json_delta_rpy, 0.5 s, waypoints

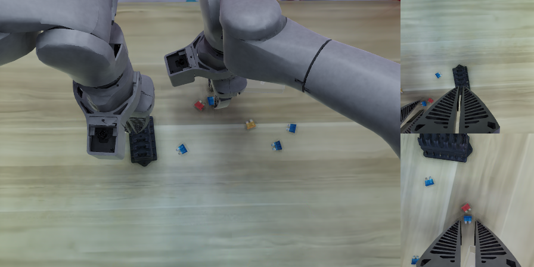R 309 -222 24, 0 0 -100, 100 5 0, 30. L 247 -51 118, 0 0 -100, 23 97 0, 5. Base. Camera 35 -120 786, 25 -7 -96, -19 -98 2

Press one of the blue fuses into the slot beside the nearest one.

{"right": {"position": {"x": -6.7, "y": 0.7, "z": -8.7}, "rotation": {"roll": 0.2, "pitch": 0.7, "yaw": -0.4}}, "left": {"position": {"x": -0.1, "y": 0.0, "z": 0.2}, "grip": 0.07}, "base": {"forward": -0.1, "left": -0.1, "turn_left": 0.0}}
